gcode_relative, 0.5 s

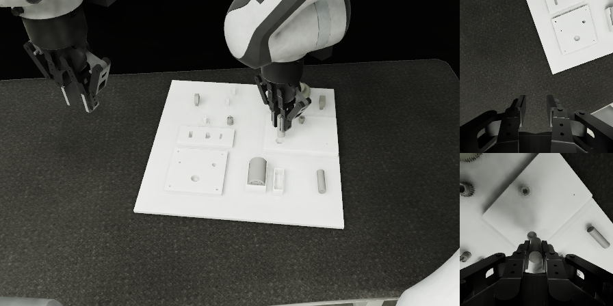R 524 -131 81, -9 -4 -99, -83 -55 10, 15. L 420 200 257, 0 0 -100, -51 -86 0, 27. Camera -124 14 706, 67 -4 -74, -8 -100 -1

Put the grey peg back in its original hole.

T1 G91 G1 X-0.2 Y-0.2 Z0.0 A-0.1 B0.1 C0.1 S0.2
